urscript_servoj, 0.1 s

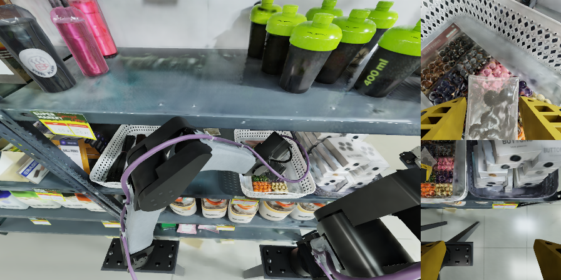R joints -79 68 73 -89 -27 -79, 110 -395 222, 46 0 -89, 2 -100 1, 93. L joints -57 114 73 -5 -6 -6, 294 -196 68, 46 -52 -72, -75 -66 0, 54. Camera -57 27 584, 67 2 -74, 4 -100 0
servoj([-1.3736, 1.1902, 1.2686, -1.5484, -0.4717, -1.3734]) # right
rq_move(0) # right
servoj([-1.0035, 1.9942, 1.2729, -0.0834, -0.1069, -0.1079]) # left
rq_move(106) # left

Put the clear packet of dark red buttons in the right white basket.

servoj([-1.0133, 2.0776, 1.2930, -0.1241, -0.1161, -0.1382]) # left
rq_move(70) # left
